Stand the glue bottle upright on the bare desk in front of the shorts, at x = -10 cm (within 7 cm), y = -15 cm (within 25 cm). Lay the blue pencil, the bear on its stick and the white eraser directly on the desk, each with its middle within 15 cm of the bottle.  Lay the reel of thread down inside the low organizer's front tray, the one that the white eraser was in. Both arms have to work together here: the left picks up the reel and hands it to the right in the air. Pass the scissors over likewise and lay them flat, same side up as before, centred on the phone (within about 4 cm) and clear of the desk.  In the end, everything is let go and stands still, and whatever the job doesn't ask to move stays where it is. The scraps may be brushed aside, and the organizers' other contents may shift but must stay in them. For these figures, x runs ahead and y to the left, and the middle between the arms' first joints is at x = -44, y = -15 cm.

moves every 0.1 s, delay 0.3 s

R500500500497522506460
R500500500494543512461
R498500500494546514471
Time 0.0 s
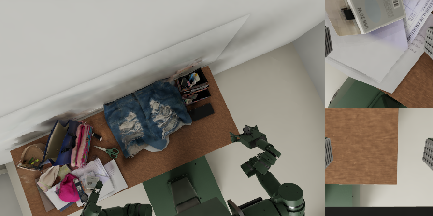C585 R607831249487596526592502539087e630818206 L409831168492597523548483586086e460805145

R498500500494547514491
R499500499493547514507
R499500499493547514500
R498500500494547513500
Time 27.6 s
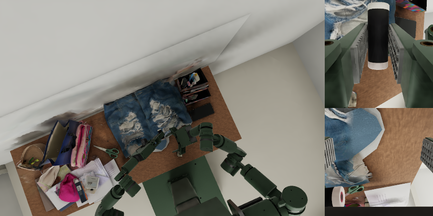C585 R508825234447580472539494408084e598801219 L499823242552569550566430528020e424805144

R500498503
hold
hold
hold
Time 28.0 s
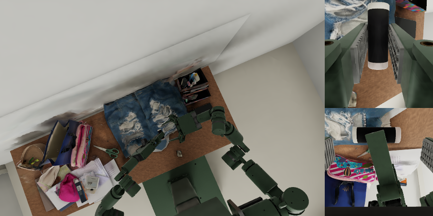C585 R504815243435571472539500408084e600798224 L499823242552569550566430528020e424805144

R497503499
R494507497
R493509496
R492509497
R493508497
R493508497
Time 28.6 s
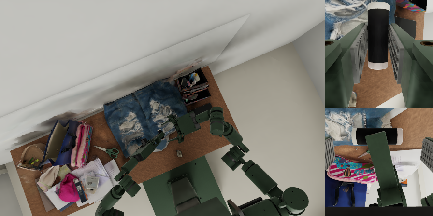C585 R502817243435570472539500408084e600799223 L499823242552569550566430528020e424805144

R493508497
R494508497
R495507498
R496505498
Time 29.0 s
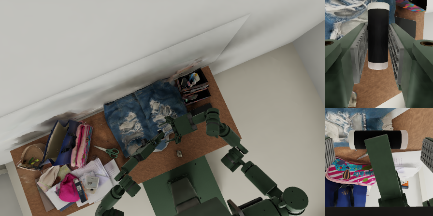C585 R499821242435570472539500408084e599799221 L499823242552569550566430528020e424805144

R498503498500500500495
R499501499500500500495
R500500500501500500495
R500500500501500500491
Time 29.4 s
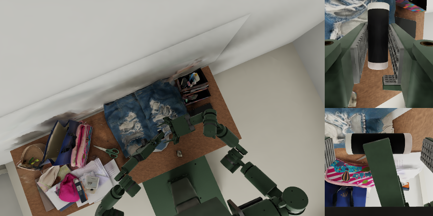C585 R497823241435571472539500408084e598800220 L499823242552569550566430528020e424805144

R500500500500500500491
R500500500499500500491
R500500500500500500491
R500500500501500500491
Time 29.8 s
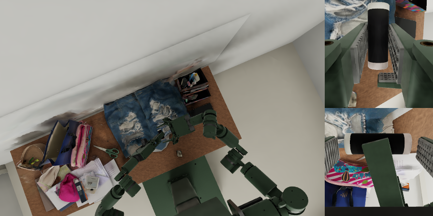C585 R497823241435571472539500408069e598800220 L499823242552569550566430528020e424805144

R500500500500500500491
R500500500500500500491
R500500500500500500495
R500500500500500500495
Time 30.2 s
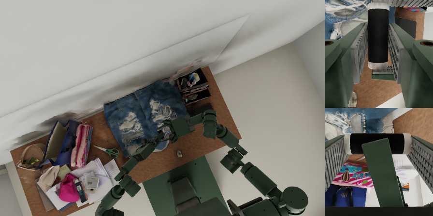C585 R497823241435571472539500408061e598800220 L499823242552569550566430528020e424805144

R500500500500500500495 L500500500501500500525
R500500500500500500505 L500500500501500500525
L500501500500500500519
L499501500500500500505
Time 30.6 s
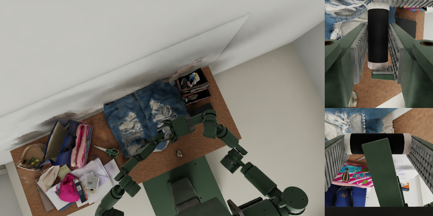C585 R497823241435571473539500408061e598800220 L499823242553568551565429527025e424805144

hold
hold
hold
L498497498
